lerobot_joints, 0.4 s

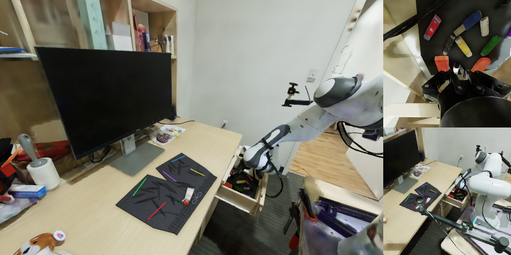R joints -75 81 24 -101 -17 189 -59, 446 -397 -173, 44 2 -90, -7 100 -1, 29. Camera 277 390 526, 49 -75 -45, -82 -57 6
{"j1.pos": -74.8, "j2.pos": 80.9, "j3.pos": 23.7, "j4.pos": -100.6, "j5.pos": -16.6, "j6.pos": 188.6, "j7.pos": -58.7, "grip.pos": 33}

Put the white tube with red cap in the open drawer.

{"j1.pos": -60.3, "j2.pos": 52.3, "j3.pos": 12.6, "j4.pos": -129.7, "j5.pos": -6.5, "j6.pos": 188.7, "j7.pos": -49.0, "grip.pos": 53}
